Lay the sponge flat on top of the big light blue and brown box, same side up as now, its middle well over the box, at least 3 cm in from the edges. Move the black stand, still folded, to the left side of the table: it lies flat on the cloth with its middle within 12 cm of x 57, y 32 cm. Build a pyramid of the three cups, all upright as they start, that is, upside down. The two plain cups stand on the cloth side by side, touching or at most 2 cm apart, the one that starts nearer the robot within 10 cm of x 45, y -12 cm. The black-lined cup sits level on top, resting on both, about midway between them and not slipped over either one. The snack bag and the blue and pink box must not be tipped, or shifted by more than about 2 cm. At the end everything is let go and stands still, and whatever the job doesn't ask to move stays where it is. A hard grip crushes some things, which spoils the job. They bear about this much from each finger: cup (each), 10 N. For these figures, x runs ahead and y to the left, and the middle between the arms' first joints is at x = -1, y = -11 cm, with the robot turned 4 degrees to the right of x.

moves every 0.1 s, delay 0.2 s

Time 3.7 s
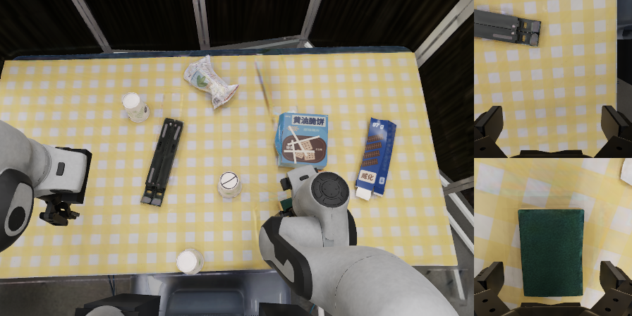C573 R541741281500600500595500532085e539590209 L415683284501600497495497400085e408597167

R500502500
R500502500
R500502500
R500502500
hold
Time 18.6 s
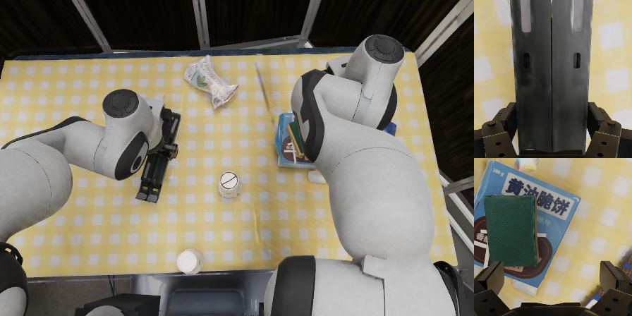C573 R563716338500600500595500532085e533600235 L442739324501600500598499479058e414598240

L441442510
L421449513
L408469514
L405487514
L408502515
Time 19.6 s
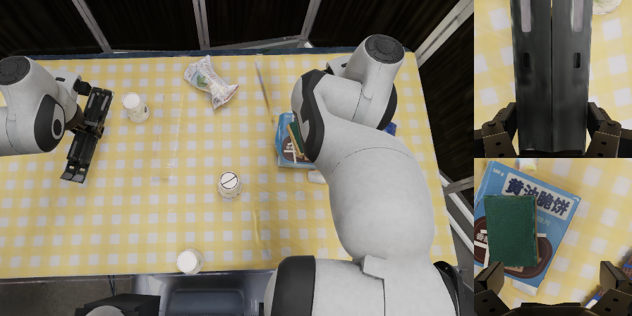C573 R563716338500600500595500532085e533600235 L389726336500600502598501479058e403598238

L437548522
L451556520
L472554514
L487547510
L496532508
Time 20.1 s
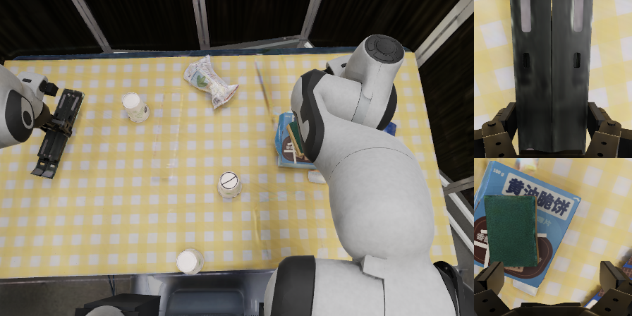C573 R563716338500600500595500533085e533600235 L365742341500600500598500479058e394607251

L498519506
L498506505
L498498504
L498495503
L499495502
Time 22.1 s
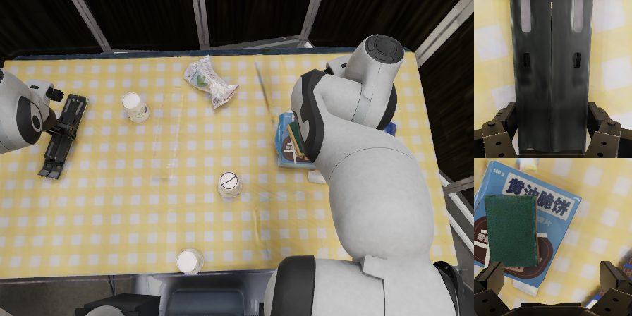C573 R562716338500600500595500532085e533600235 L364751343501600500598499478058e391613258

hold
hold
hold
hold
hold
hold
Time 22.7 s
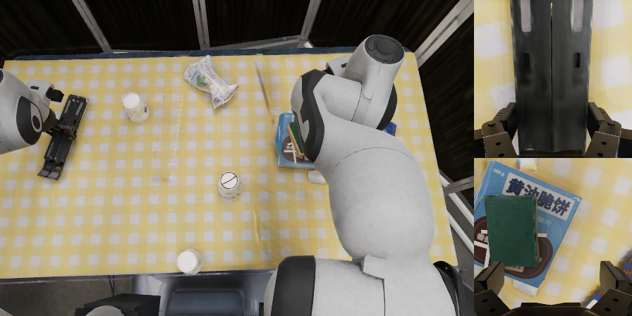C573 R562716338500600500595500532085e533600235 L364751343501600499598499478058e391613258

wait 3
L500501501500500500522
L500501501500500500522
L500500501500500500522
L500500501500500500515
L501490499
L503479497
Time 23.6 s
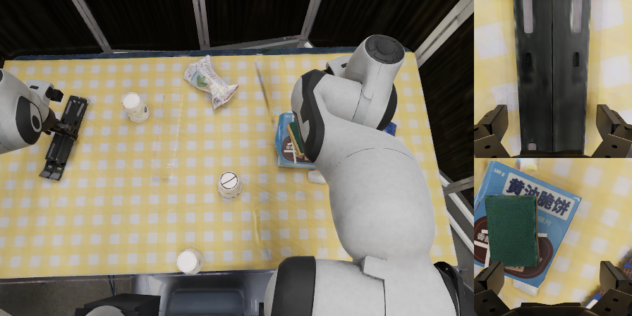C573 R562716338500600500595500532085e533600235 L364751343501600500598499478079e391612257

L517466483
L530456469
L550462451
L564470437
L573481428499500500500
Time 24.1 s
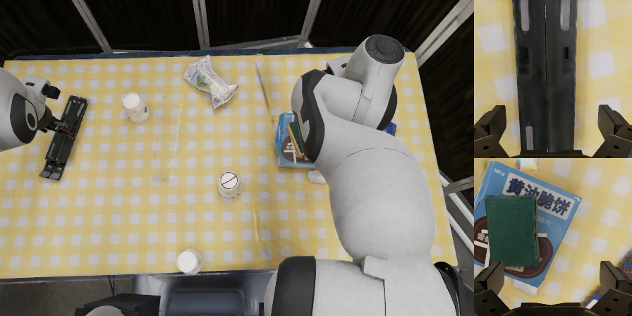C573 R562716338500600500595500532085e533600235 L369741339501600500597500477079e395606250

L574488426
L572491428
L570491430
L568490432
L568489433502498501500
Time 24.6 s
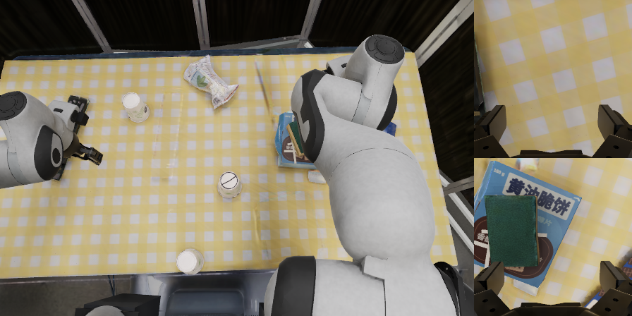C573 R562716338500600500595500532085e533600235 L396736314501600498597498475079e405594230

L568488434502499501500
L567487434503499502500
L567487435503499502500
L566487435503498502500
L566487435503498502500
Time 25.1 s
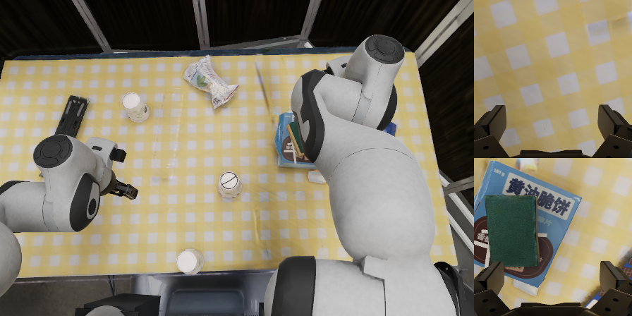C573 R562716338500600500595500532085e533600235 L422733290502600497596498474079e413590209

L565487434503499502500
L564486435
L564486435501499502500
L558487441
L554488447
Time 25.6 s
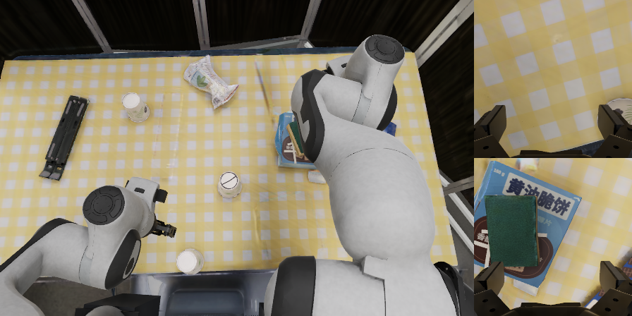C573 R562716338500600500595500532085e533600235 L445731268501600498596498473079e414591189

L541491460502498502500
L531493470502498501500
L518495483
L510496492
L505497496
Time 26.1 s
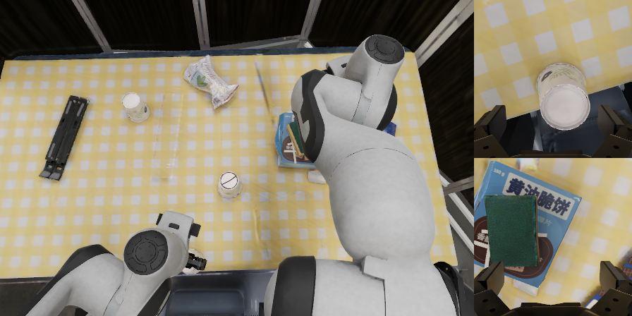C573 R562716338500600500595500532085e533600235 L464728251501600499596499472079e409594176

L504497497
L504497497
L504497497
L504497498
L504497498
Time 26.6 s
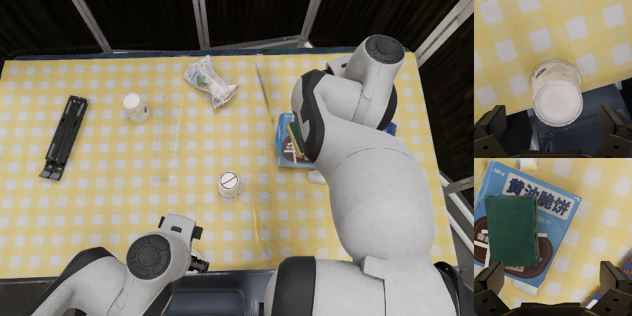C573 R562716338500600500595500532085e533600235 L464728250501600499596499474079e408594176

L504497499
L503498500
L502499500
hold
hold
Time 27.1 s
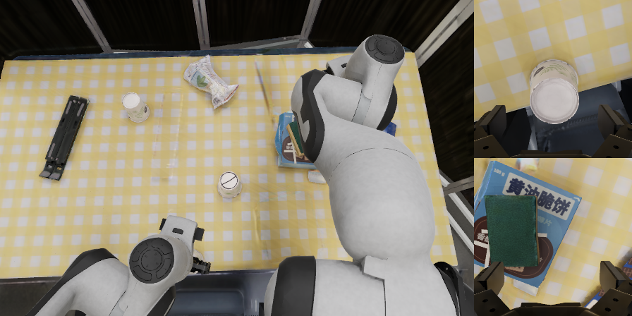C573 R562716338500600500595500532085e533600235 L465727250500600499597500475079e409594175

hold
L500509500
L501517500
L502531500499500501500
L502545500
L501547499
L500544499496500501500
L500534499496500500500
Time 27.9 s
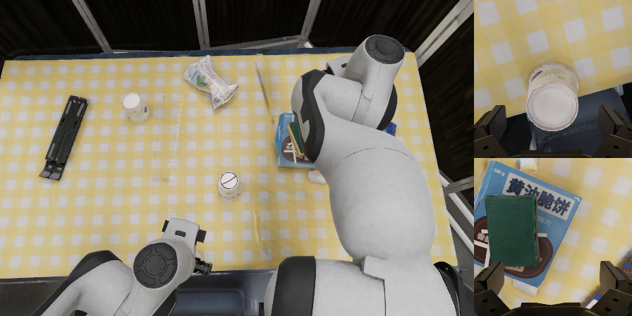C573 R562716338500600500595500532085e533600235 L465733250499600502597501474079e412593180

L501523501
L502515502
L503510504
L503508504
L503507504
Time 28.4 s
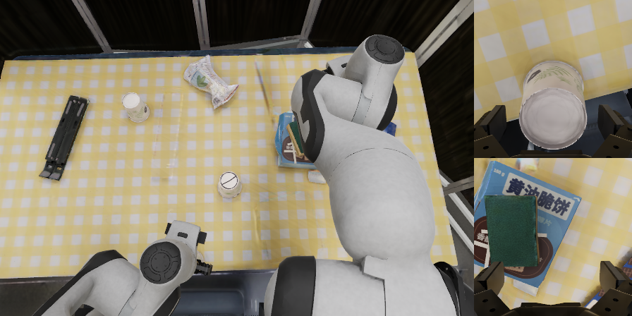C573 R562716338500600500595500532085e533600235 L465740249499600499597501475079e418590191

L502507504
L501507503
L501507502499501501477
L500506501499501501477
L501503500499501501479
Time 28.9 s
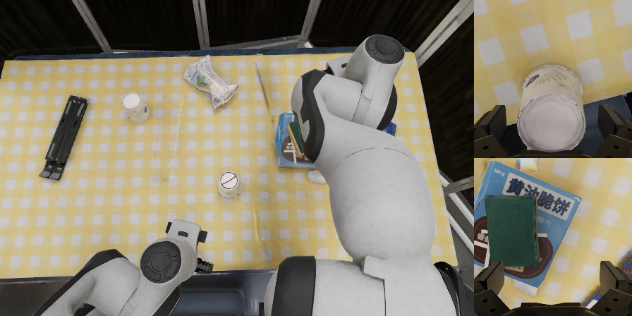C573 R562716338500600500595500532085e533600235 L465741250500600500597500475077e419590193

L500501499500500500494e504501497
L500503499e505501499
L499506498
L498500498
L498493498
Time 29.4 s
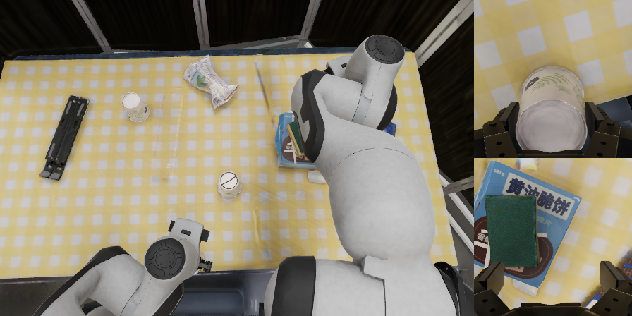C573 R562716338500600500595500532085e533600235 L466742250498600500596501473057e421590195

L498478498
L498463498
L498454499
L498448500503500497500
L498457499504500496500
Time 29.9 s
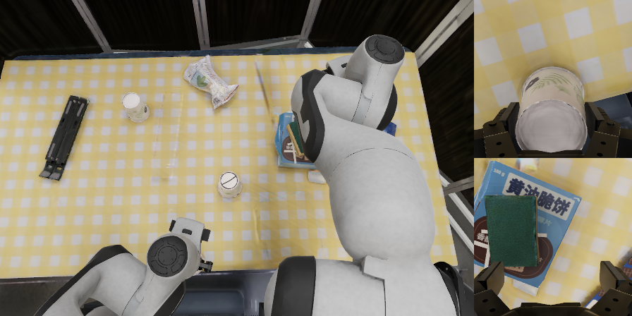C573 R562716338500600500595500532085e533600235 L466739250497600496597502474057e420591191

L497470497503500496500
L496481495502500497500e480512460
L495490493501500497500e486509471
L494493492
L494494493
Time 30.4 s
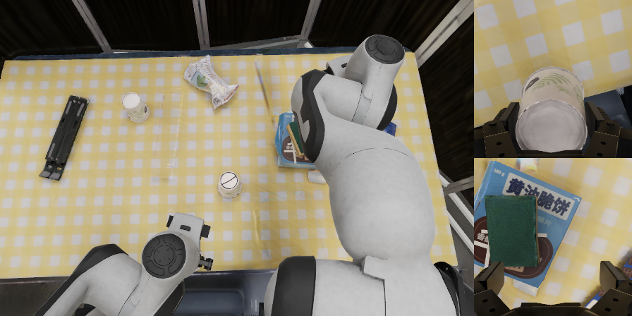C573 R562716338500600500595500532085e533600235 L467729252498600499597502475057e414593178

L495493495
L498491499503500498500
L500490502503500498500
L502491504503500499500
L502494504
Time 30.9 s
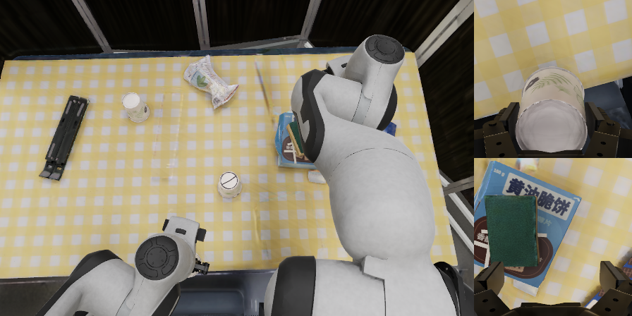C573 R562716338500600500595500532085e533600235 L465730249499600498597500475057e412594175

L502497503
hold
L501503499
L501503499
L501503499
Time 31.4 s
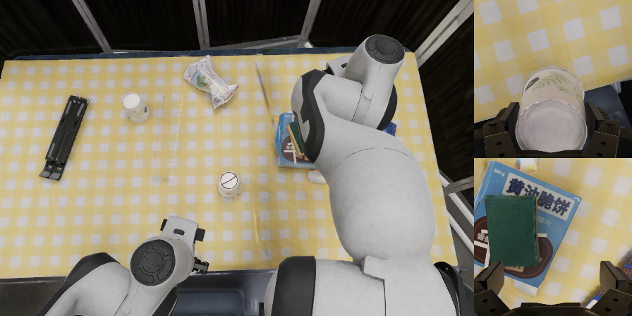C573 R562716338500600500595500532085e533600235 L465727250500600501597500474057e411595172

L501502500
L501502500
L501502500
L501502500
L501502500
L501502500
L501491503
L502479507
L506465528
L509453550
L510453574
L510459588
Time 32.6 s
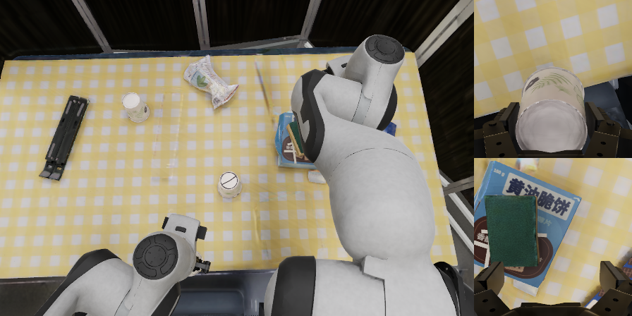C573 R562716338500600500595500532085e533600235 L467723253500600498597499476057e413595174

L511470594
L515480594498502500500
L518489595496503500500
L520493597496503500500
L520504597497502500500
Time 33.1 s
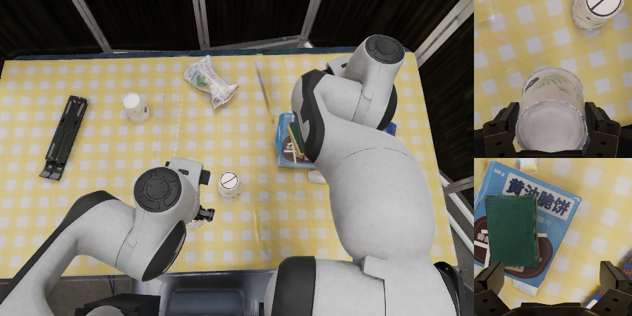C573 R562716338500600500595500532085e533600235 L470710284500600503597501476057e420592190

L520514597
L518536585
L517554576
L514567555
L511573539
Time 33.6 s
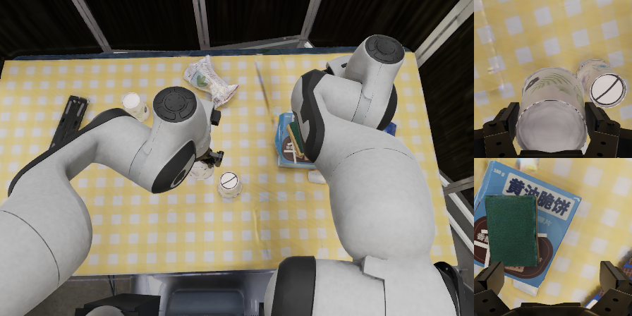C573 R562716338500600500595500532085e533600235 L474716315500600500597500474057e420594226

L508561524
L506547515
L504527512503501502500
L502513512505501503500
L500502513505501503500
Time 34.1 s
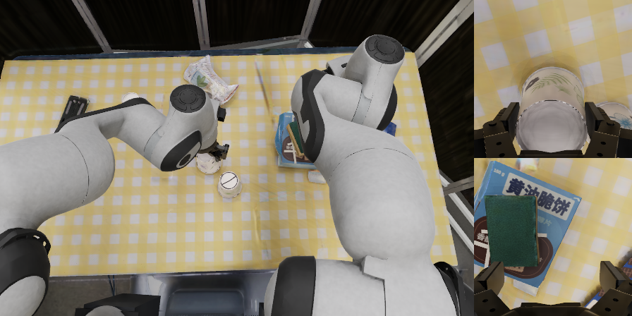C573 R562716338500600500595500532085e533600235 L477741322503600495597496475057e419605250

L499498513506501503500
L498498512505501502500
L498498512505501502500
L498498511505501502500
L498498511505501502500
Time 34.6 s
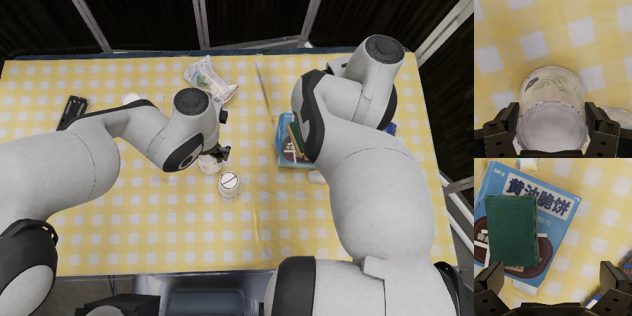C573 R562716338500600500595500532085e533600235 L477742322502600496597497475057e419606252

L499498509504501502500
L500498506
L501498503
L501498501
L500499500
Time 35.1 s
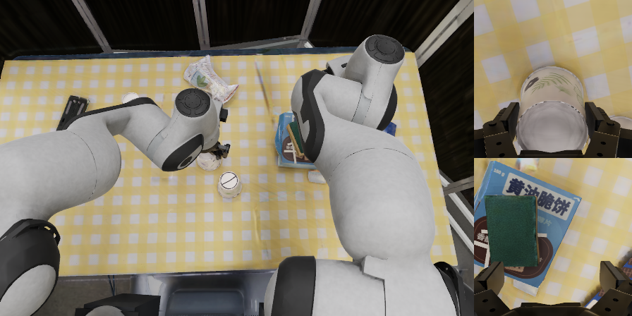C573 R562716338500600500595500532085e533600235 L477742325500600500597500474057e420606252

hold
hold
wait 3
L499499499499500500519
L499499499499500500519
L499488499499500500518
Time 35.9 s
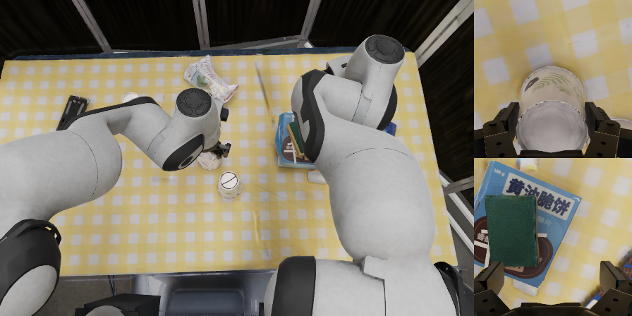C573 R562716338500600500595500532085e533600235 L477742325500600500597500474058e420606252

L499476499499500500506
L494458503499502500500
L489443504499504500500
L469444515499509499500
L451452525499513499500
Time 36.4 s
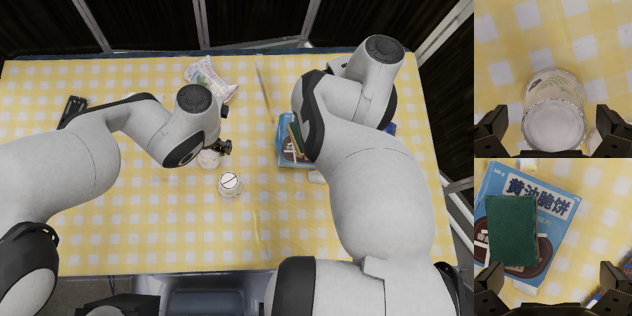C573 R562716338500600500595500532085e533600235 L476736328499600501596501474076e419605250

L435472534498517499500
L428489539497519498500
L428501542496521497500
L431507545495522497500
L436510547495522497500
